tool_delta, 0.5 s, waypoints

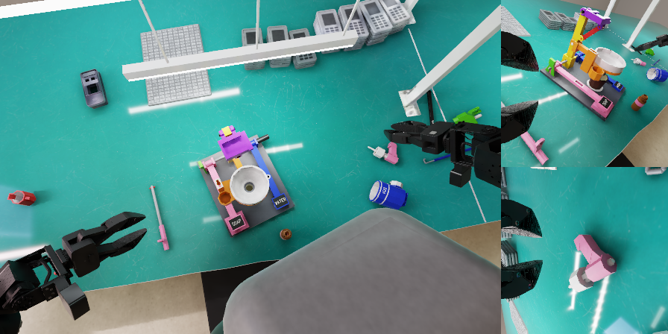R 427 801 345, -48 73 48, -81 -17 -56, 31. L -267 709 54, 68 56 47, -12 72 -68, 40. Camera 861, 0 96 27, 100 0 0

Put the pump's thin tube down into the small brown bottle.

R547531460471524451501 L500500500500500500501
